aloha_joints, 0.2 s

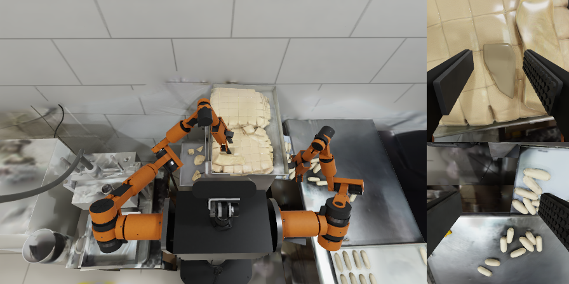R joints 143 -54 -103 -115 73 145 -41, 311 -388 353, 4 2 -100, 100 1 4, 72. L joints -144 -112 140 -92 -51 114 16, 404 -63 474, -8 -37 -93, -98 19 0, 51. Camera -148 37 1492, 50 -2 -87, -2 -100 1
[-2.514, -1.950, 2.440, -1.605, -0.893, 1.994, 0.280, 0.70, 2.504, -0.950, -1.797, -2.014, 1.277, 2.539, -0.724, 1.00]

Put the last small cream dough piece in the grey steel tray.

[-2.511, -1.941, 2.447, -1.584, -0.899, 1.976, 0.354, 0.72, 2.501, -0.943, -1.794, -2.016, 1.280, 2.537, -0.728, 1.00]
